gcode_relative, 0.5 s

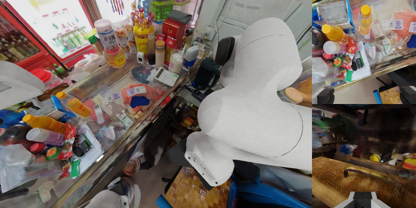R 29 -576 -227, -25 -49 -84, 81 36 -46, 0. L 325 236 362, -2 -1 -100, 1 -100 1, 78. Camera 59 -20 600, 42 -24 -88, -50 -87 0

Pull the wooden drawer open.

T1 G91 G1 X2.0 Y-11.2 Z-16.2 A0.0 B-0.1 C0.1 S0.0
